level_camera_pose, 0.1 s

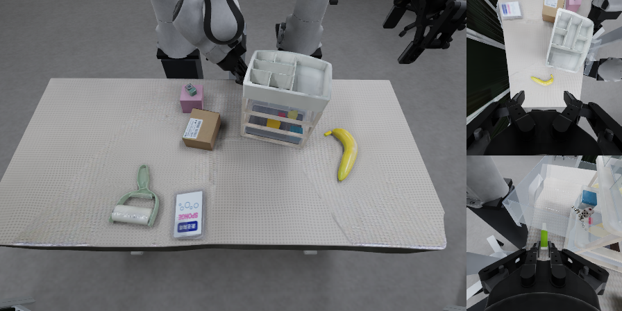R 62 620 620, 64 76 -2, 6 -8 -100, 17. L 284 264 357, 0 100 0, 2 0 100, 85. Camera 659, 0 89 45, 100 0 0
R516655405564576498506492400017 L571566339500600500502500600085

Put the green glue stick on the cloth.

R518656402567572485475503403000
